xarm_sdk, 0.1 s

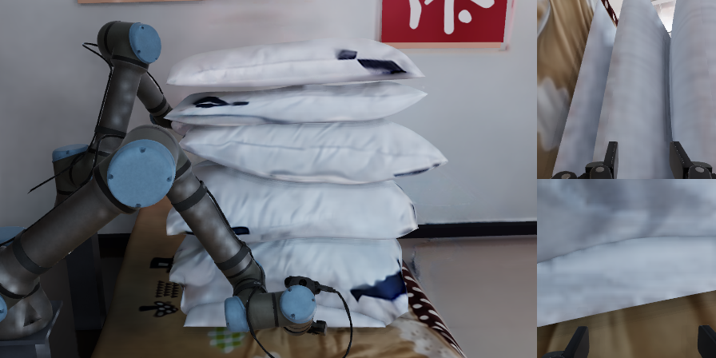R 659 -256 61, 10 73 -68, 96 -25 -13, 88. L 546 377 232, 49 -82 -30, 7 -31 95, 46. Camera 487 -1535 950, 7 93 -35, 100 -8 0
right.set_servo_cartesian([659.0, -255.8, 61.4, -169.4, -46.3, 67.9])
right.set_gripper_position(850)
left.set_servo_cartesian([546.3, 377.3, 231.6, 107.8, -5.2, 29.3])
left.set_gripper_position(448)

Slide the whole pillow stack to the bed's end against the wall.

right.set_servo_cartesian([653.9, -255.3, 48.6, -173.1, -45.6, 74.0])
left.set_servo_cartesian([539.5, 381.6, 233.9, 108.2, -4.5, 29.7])
left.set_gripper_position(450)
